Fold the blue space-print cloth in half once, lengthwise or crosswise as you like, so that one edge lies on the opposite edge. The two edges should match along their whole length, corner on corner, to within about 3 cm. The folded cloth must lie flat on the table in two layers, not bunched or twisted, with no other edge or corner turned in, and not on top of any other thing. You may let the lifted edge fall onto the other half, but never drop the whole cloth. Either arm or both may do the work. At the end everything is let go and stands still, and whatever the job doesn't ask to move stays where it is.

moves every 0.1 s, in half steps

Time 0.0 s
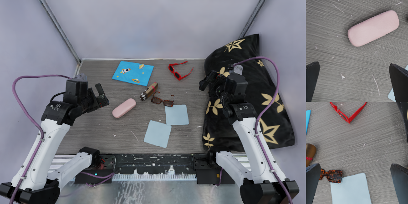C561 R566649359498541591593535486090 L431656338496573568594479528090

L517506524501504503495
L533510547504510506495
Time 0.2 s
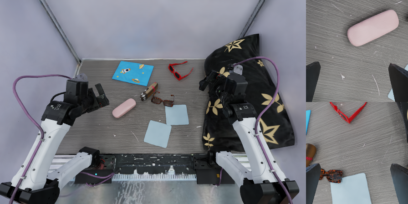C561 R566649359498541591593535486090 L432657338497573568594479526087

L547514569505514509489
L550512586510512511492
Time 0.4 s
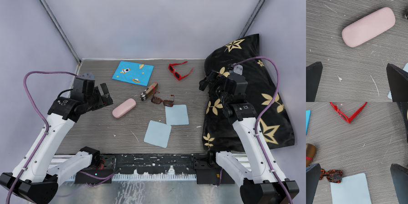C561 R566649359498541591593535486090 L437660342499575566596482522081

L548506594515512511495
L536492579518510509500
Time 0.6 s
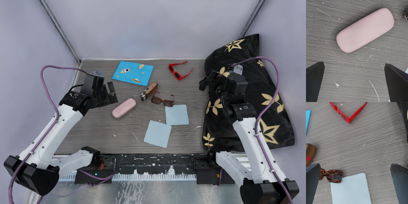C561 R566649359498541591593535486090 L441664347499576565597485518078

L535480581523510508492
L539478585523510508492
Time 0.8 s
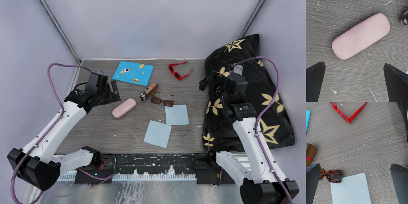C561 R566649359498541591593535486090 L443665350500576566598486516076

L549484597522514510494
L541482581518512509500
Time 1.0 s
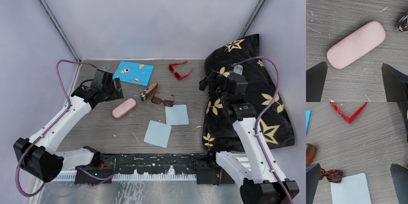C561 R566649359498541591593535486090 L447667356500575567599489512071

L541482581520512509492
L542480584521512508492
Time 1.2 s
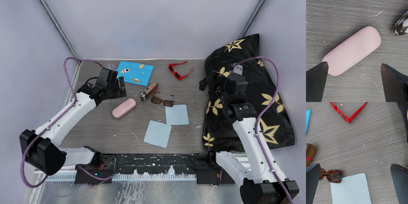C561 R566649359498541591593535486090 L450668361501574567599491508066

L548484596522514510495
L539486581518512509500
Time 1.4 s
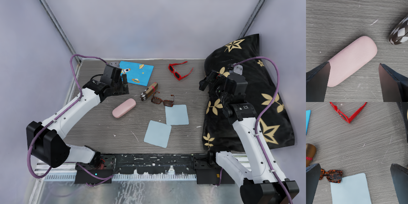C561 R566649359498541591593535486090 L454669366501573568600493505063

L542486580518514509492
L543484582520514509492
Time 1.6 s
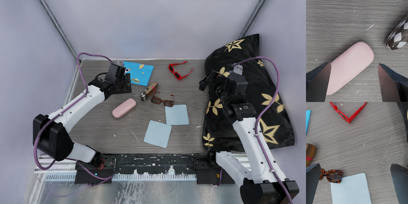C561 R566649359498541591593535486090 L457671370502573569600495501059

L553486594520516509494
L542488580518514509500
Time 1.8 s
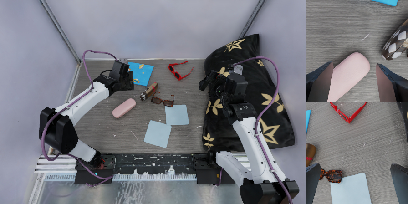C561 R566649359498541591593535486090 L460672376503572570600498498056

L543492578518514509493
L545492579519514507493
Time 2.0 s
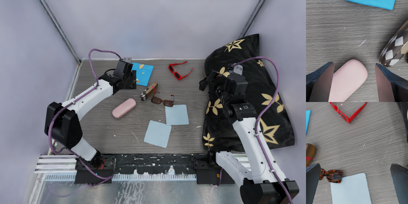C561 R566649359498541591593535486090 L463674380504571570600500494052

L552492591521516508495
L543492578517512506500
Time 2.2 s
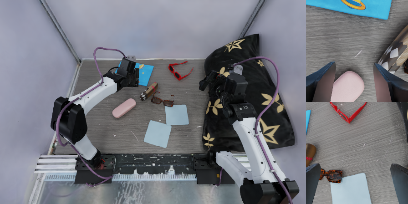C561 R566649359498541591593535486090 L466676384505570571600501492050

L544496576517512506500
L545496577515510505500
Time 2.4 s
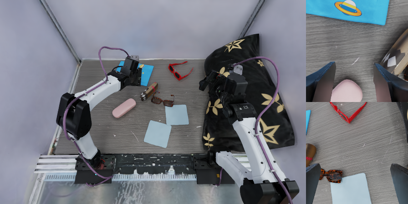C561 R566649359498541591593535486090 L469679389506570571599504488050

L553498589517510506500
L544498574515508505500
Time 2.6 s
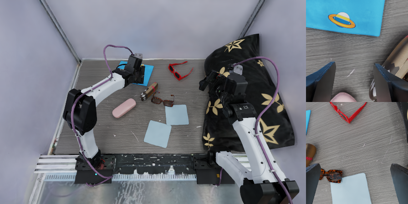C561 R566649359498541591593535486090 L474681395507569572599505486050

L542502571514510504495
L541502573514510504495
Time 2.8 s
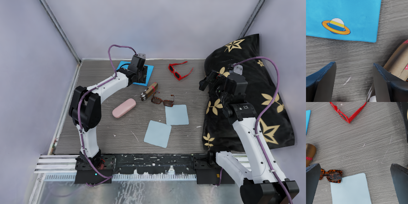C561 R566649359498541591593535486090 L476683398507569572598507483047

L550502586515510505500
L544502572514508504500
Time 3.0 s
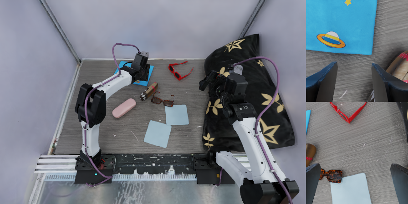C561 R566649359498541591593535486090 L480685404508568573598508481045

L542510566513510506500
L538508565511510505500
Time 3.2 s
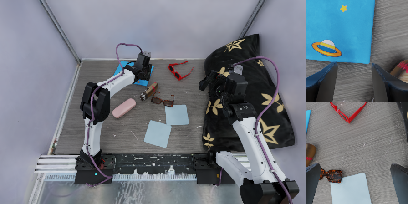C561 R566649359498541591593535486090 L482688407508568573598509480045

L543504569514510504500
L539504563512508503500
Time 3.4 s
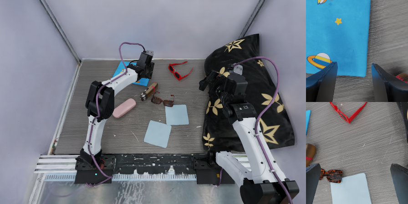C561 R566649359498541591593535486090 L485689412509567574597511478045

L528502544510508502500
L524496538508506502495
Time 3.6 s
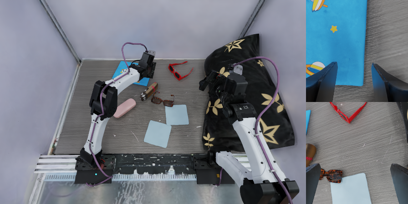C561 R566649359498541591593535486090 L487692415510566574597512477044

L520492532508506502495
L521490534508506502500
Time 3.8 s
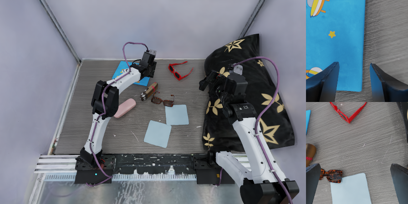C561 R566649359498541591593535486090 L489692417510565575596512477041

L518496526505506503500
L516500523505506504500
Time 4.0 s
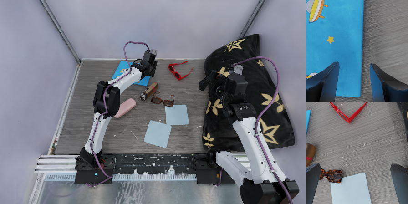C561 R566649359498541591593535486090 L490693419511564576596513476041

L515500520503506504500
L513498519504504502500
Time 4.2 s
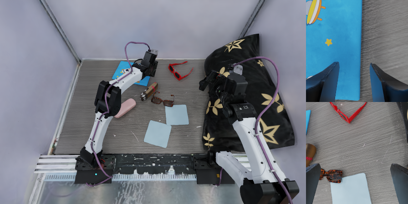C561 R566649359498541591593535486090 L491694420511565576596513475041

L513496519504504502500
L510494516
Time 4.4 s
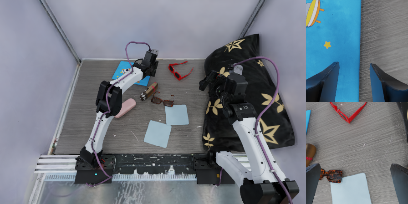C561 R566649359498541591593535486090 L491694421511564576596514475041

L507492512
L506492507
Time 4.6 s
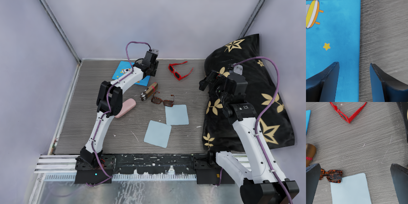C561 R566649359498541591593535486090 L492695422511565576596514475041

L504490506
L506488507
L506488507
